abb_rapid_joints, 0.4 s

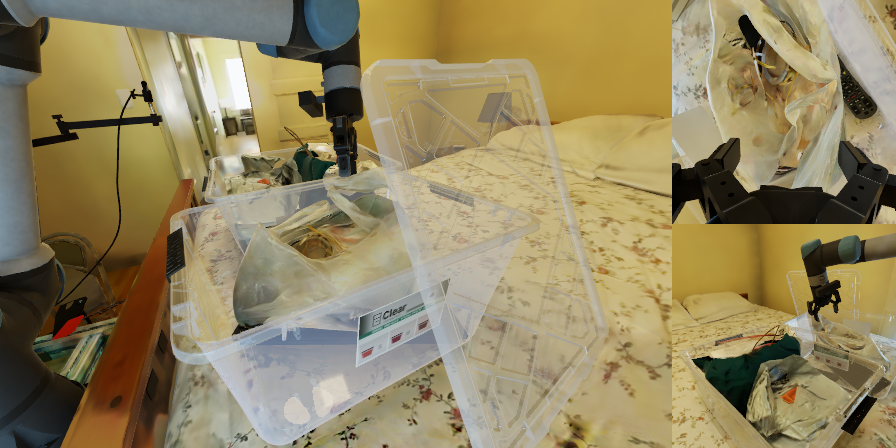R joints -170 -70 77 -88 -109 -141, 574 156 293, -11 -34 -93, 44 82 -35, 85. Camera 395 -363 467, 24 86 -46, 95 -30 -8
MoveAbsJ [-170.2,-69.6,77.4,-87.5,-108.6,-141.0], vmax, fine, tool0;
g_MoveTo 84.6;

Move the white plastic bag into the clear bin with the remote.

MoveAbsJ [-171.0,-71.4,75.8,-86.7,-106.3,-142.4], vmax, fine, tool0;
g_MoveTo 85.0;
